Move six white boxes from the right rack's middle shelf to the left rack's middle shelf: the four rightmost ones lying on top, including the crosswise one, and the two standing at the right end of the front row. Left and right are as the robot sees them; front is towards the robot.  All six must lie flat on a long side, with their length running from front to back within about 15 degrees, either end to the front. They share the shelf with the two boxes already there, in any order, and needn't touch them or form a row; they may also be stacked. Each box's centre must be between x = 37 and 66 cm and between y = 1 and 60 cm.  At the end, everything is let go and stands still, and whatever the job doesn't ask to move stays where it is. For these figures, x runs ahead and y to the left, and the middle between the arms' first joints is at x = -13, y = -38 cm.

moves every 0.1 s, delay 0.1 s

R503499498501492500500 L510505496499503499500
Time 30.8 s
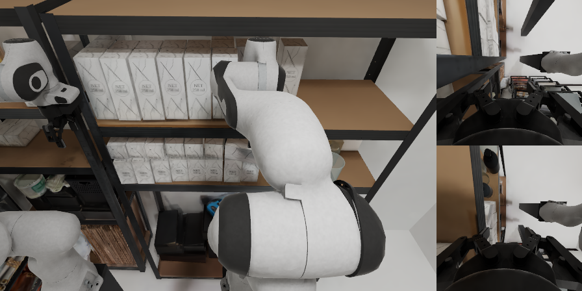C541 R525636413500600502499502400085e522576292 L367638417499600501498501400085e372575296

R506498496502484499500 L519509492499505498500
R512496491505470499500 L537518484498510498500
R518495487507460500500 L552527477496514498500
R524495482509450500500 L568536470495517498500
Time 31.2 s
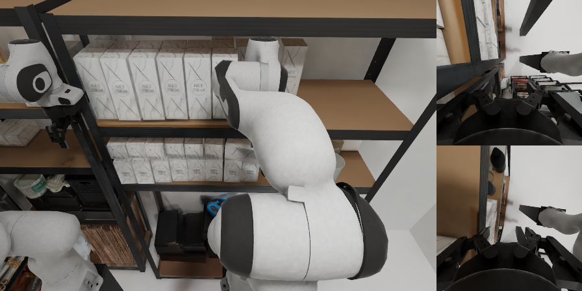C541 R528635413499600504522504402085e525577290 L374641415499600499492499400085e371575296

R527497477511444501500 L576541465495519498500
R529499474513441501500 L579544465496519497500
R529501473514440502500 L579545467496519497500
R531503472515439502500 L579546470496517496500
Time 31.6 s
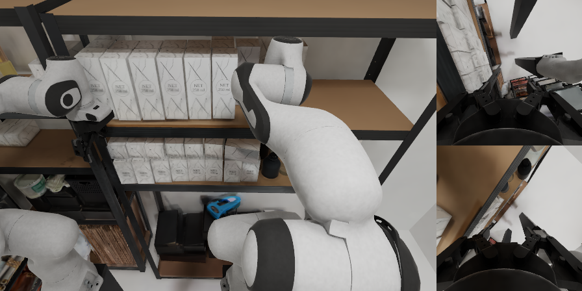C541 R538632408493599512571514431085e535585281 L397652406498600493472493404085e368576295

R532504471516439502500 L578547474495516496500
R535505470517439503500 L579548480494514497500
R536505470518439505500 L580551486492512497500
R540505470519439506500 L582553494491509498500
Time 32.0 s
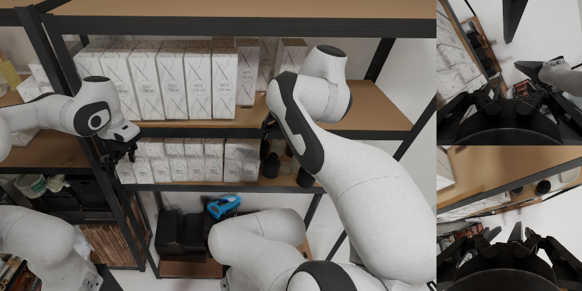C541 R549632401482596519596522481085e547596273 L417662399500600492457492410085e367574299

R543504471520440507500 L583555500490507498500
R549503472522440509500 L586552506491505498500
R553502473523441510500 L589550509493503498500
R559503473524442513500 L591548511497500498500
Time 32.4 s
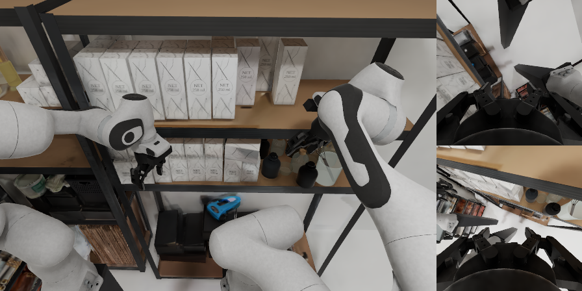C541 R563634392462590520586526544085e563614269 L439676398499599488449489415085e373568316

R564504473525443515500e554551525 L592547512500498499500
R568505473526446517500e549540531 L591545514507495500500
R572507473526449517500 L589543516513493502500
R566506477522458516500 L585535518520492501500
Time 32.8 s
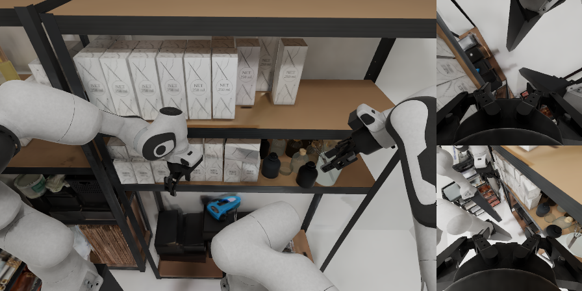C541 R582636382439578514543518588085e577628274 L465688401500600494451495413085e385567338

R558504481519465514500e535510539 L581528518524491500500
R543503489514475511500e524499532 L571515520529492499500
R530502493510482508500 L561504522533492498500
R516498495505489504500 L549491524538493494500
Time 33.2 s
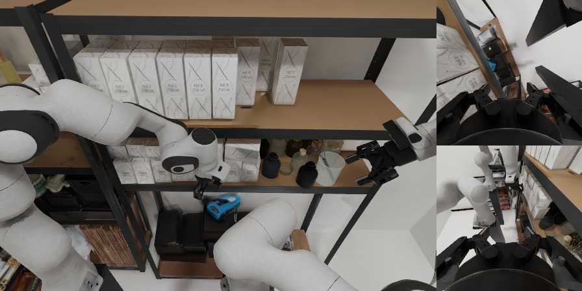C541 R599639376424565505508502600085e587633283 L490695407499596528459525412085e397572352

R507495496502493501500e500479507 L539482525541494492500
R502495497500495500500e496476503 L526474523543496488500
R500495497499496500500 L518469520545498485500
R500496497498497500500 L509466516545501480500
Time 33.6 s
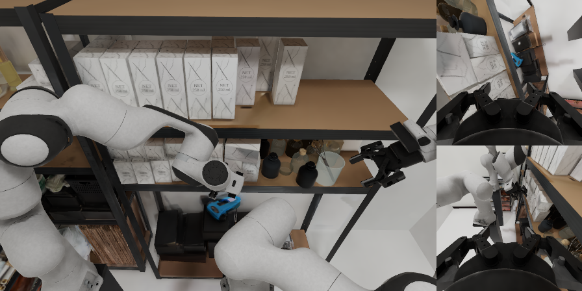C541 R601638375423564504504499600085e588633285 L500689413506577564467562429085e402574353

R501497497 L500465511544504477500
R501498496e492477499 L496471511537507477500
R501498496e492480498 L495475514532510479500
R501499497 L497482517522510485500
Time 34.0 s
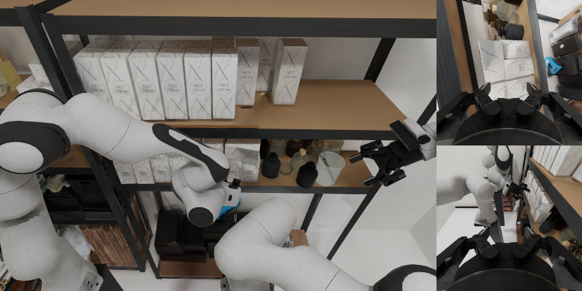C541 R601638375423563501502500600085e588629286 L504679418524537590484593466085e404574350

L499489518515508490500
L500496513508505495500
R499501502 L500500507504503497500
R499502502 L500503502
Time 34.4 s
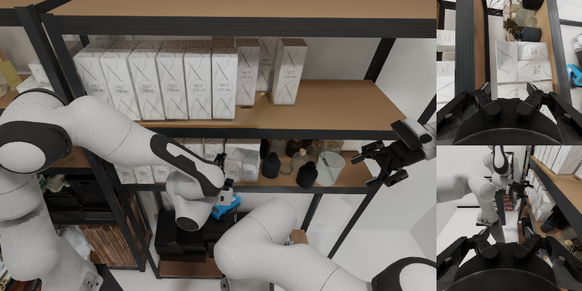C541 R602637374424565500501502600085e586624285 L504674423535519592493598482085e404574350

R499502502 L500504500
R499501502 L499505500
R498500502 L499505500
R498500502 L498505500
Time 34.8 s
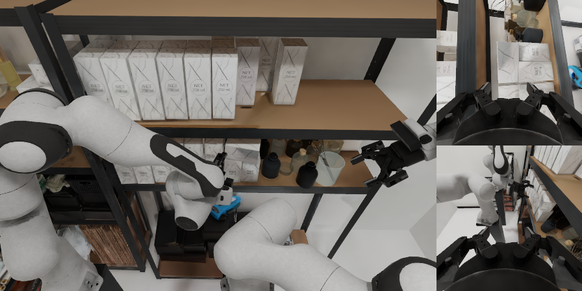C541 R602638374423564500501502600085e586624285 L504674423536518592494598483085e404574350

R499500502 L498505500
R499500502 L499503499
R499500502
R499500502
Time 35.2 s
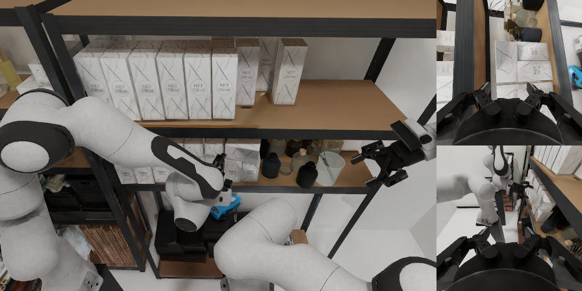C541 R602638374423564500502502600085e586624285 L504675423536518592494598483085e405575351

R498500501
R498500501
R498500501
R498500501
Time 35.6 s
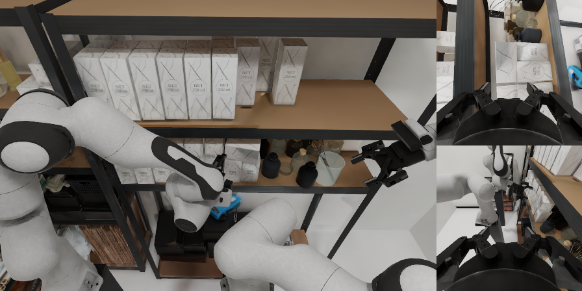C541 R602637374423564501501500600085e586625285 L504675423536518592494598484085e405575351

hold
hold
hold
hold
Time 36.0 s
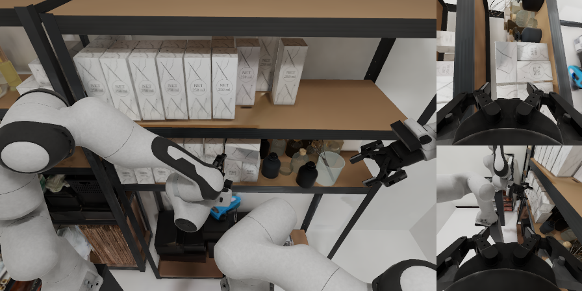C541 R601637375423564501501500600085e586626285 L504675423536518592494598484085e405575351

hold
hold
hold
L497505509494498502500
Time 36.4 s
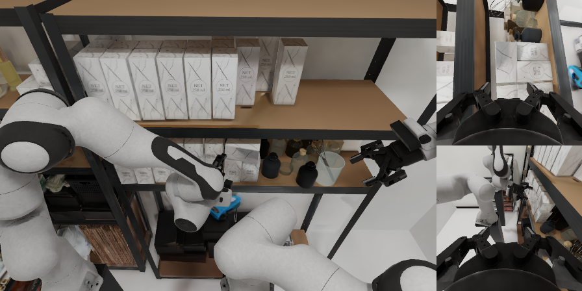C541 R601637375423564501501501600085e586625285 L504675423536518592494598484085e405575351

L494512518489496504500
L491518527483494506500
L490521535480492507500
L493519538481492507500
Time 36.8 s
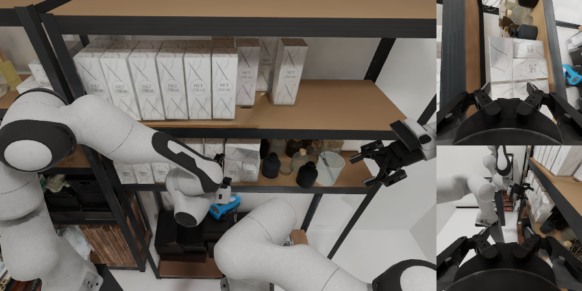C541 R601637375423564501501501600085e586625285 L501680428532529590491596472085e404575353

L496519538482493506500
L501517535486495505500
L505517533489496504500
L508515525492497503500
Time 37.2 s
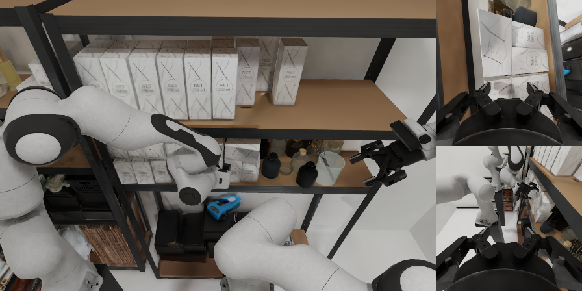C541 R601637375423564501501501600085e586625285 L499681438526541588489591461085e403576356

L509514518494498502500
L507513513495498502500
L505512511495497502500
L509512509495498502500
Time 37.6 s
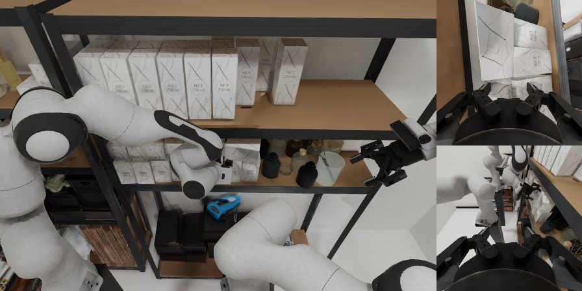C541 R601637375423564501501501600085e586625285 L501682440526542587489591459085e405577358

L514511506496498502500
L517511500496502503500
L519510493496506503500
L520510487496509502500
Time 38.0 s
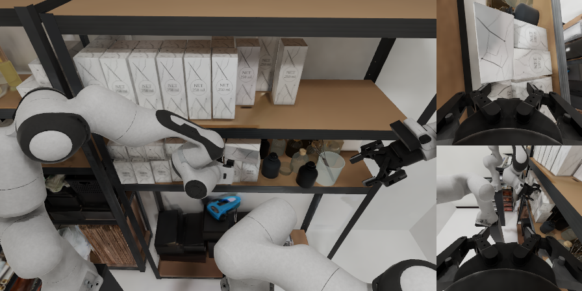C541 R601637375423564501501501600085e586625285 L503683440526543586488590459085e405577359

L523508483497511502500
L525507482498513502500
L526506480498513501500
L527506480498512501500
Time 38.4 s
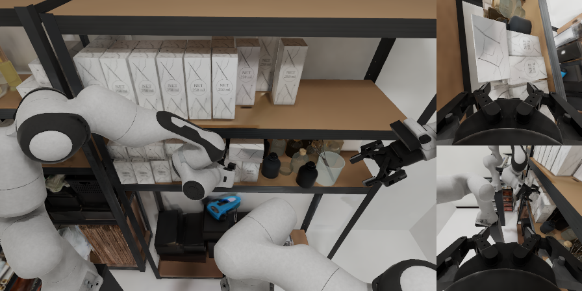C541 R601637375423564501501501600085e586625285 L507684436534544583483590459085e406577359

L527505481498512500500
L523505485498509500500
L519505490497507500500
L515504495498504500500
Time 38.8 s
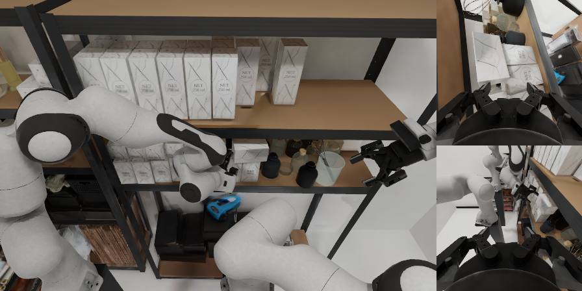C541 R601637375423564501502501600085e586625285 L510684432540545580479590461085e406577359

L513504497498503500500
L506503494498503500500
L500503490498503500500
L497494482502504497500
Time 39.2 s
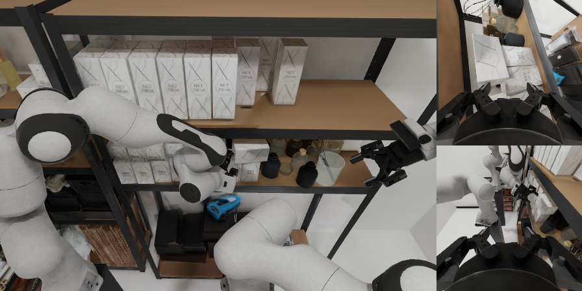C541 R601637375423564501502501600085e586625285 L511684431541545579478589461085e406577358

L495485475507506495500
L500477477514507491500
L505471482520508489500
L506475488517507490500
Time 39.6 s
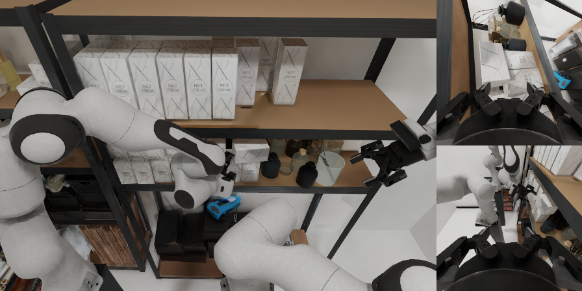C541 R601637375423564501502501600085e586625285 L512681427548535580482594470085e405576356

L505483492513505492500
L502490496507503495500
L500494498503501498500
L500497498
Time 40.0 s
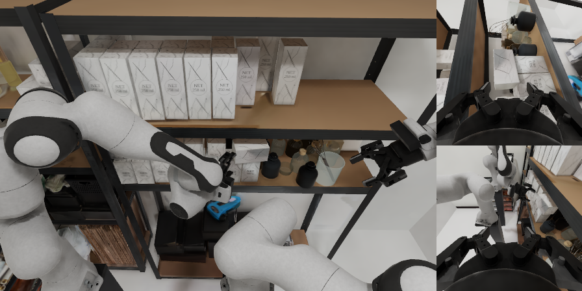C541 R601637375423564501502501600085e586625285 L513676425554521581488598483085e405576355

L500497498
L500497498
L500497498
L499497498
L499498499
L498499500
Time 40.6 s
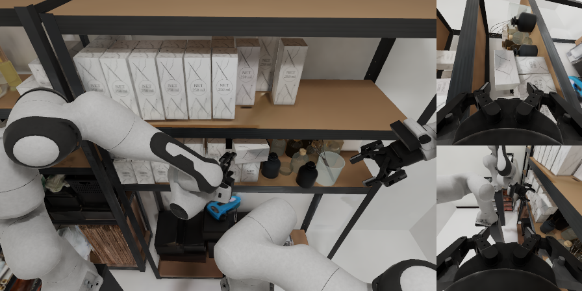C541 R601637375423564501502501600085e586625285 L514676425555520581489598483085e405576354

L497500501
L496500501
L497500501
hold
